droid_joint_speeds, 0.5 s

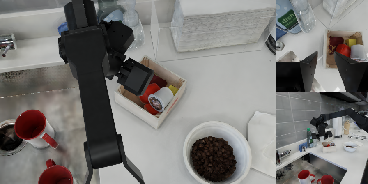R joints 7 131 122 -60 22 42, 528 3 119, 37 -34 -87, -63 -77 3, 36. Camera 146 2 768, 44 -4 -90, -10 -100 0

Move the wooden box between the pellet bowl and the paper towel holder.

[0.00, 0.05, 0.04, -0.02, 0.02, 0.03, 0.59]
